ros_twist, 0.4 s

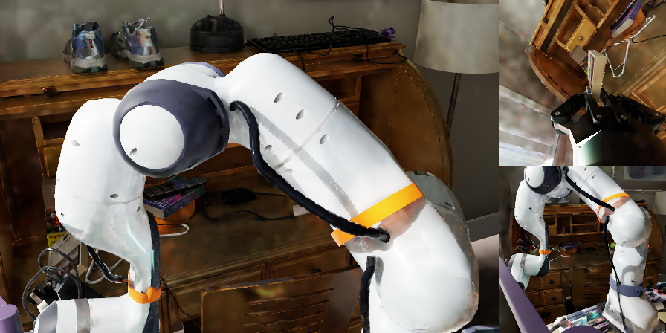R 589 317 78, 98 -19 -6, -16 -59 -79, 21. Camera -272 450 715, 73 -53 -43, -58 -81 0

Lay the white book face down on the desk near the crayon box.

twist: {linear: {x: 0.010, y: 0.054, z: -0.059}, angular: {x: 0.66, y: -0.13, z: 0.16}}
gripper: {position: 0.000}
